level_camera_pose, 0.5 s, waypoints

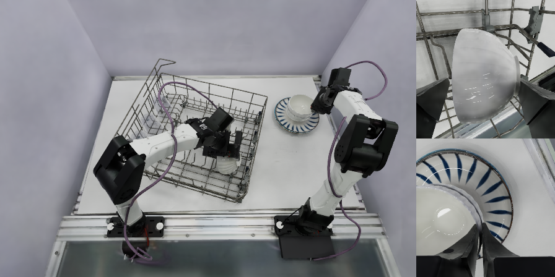R 471 749 582, 21 81 54, 86 11 -50, 6. L 72 749 354, 46 86 22, 88 -40 -27, 87. Camera 856, 0 87 50, 100 0 0
R618687395521581554586511450006 L518687339546586522588460473087

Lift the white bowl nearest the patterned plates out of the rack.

R617684393519583552586511450026 L521686337545587522588461473024
